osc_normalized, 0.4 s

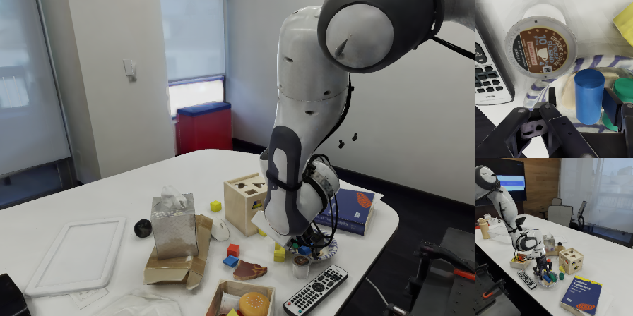R 481 -156 35, -13 -35 -93, 94 -33 -1, 51. Camera 154 534 599, 60 -71 -36, -77 -64 -2

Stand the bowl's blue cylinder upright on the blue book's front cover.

[0.003, -0.002, -0.002, 0.000, 0.000, 0.000, -0.18]
